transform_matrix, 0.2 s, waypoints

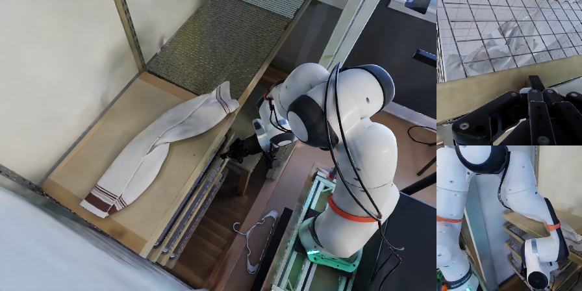R 444 -124 -129, 70 49 -52, -37 87 33, 0. Camera 247 318 920, 20 -40 -89, -89 -45 0
matrix: -0.615 -0.367 0.698 0.444 0.041 0.869 0.493 -0.124 -0.787 0.331 -0.520 -0.129; gripper: 0.000

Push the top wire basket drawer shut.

matrix: -0.606 -0.379 0.700 0.459 0.035 0.866 0.499 -0.126 -0.795 0.327 -0.511 -0.139
